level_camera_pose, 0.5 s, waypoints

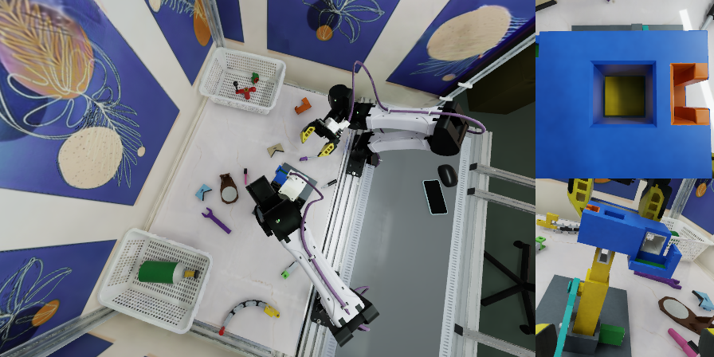R 153 643 263, -60 6 -80, -77 -29 56, 70. L 62 645 99, 26 87 43, 85 1 -53, 64. Camera 847, -1 97 23, 100 1 0
R538661316440506420423471556070 L515661275526587543585501447064

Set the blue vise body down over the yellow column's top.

R538661316440506421423471556071 L515666274526587542585500448022
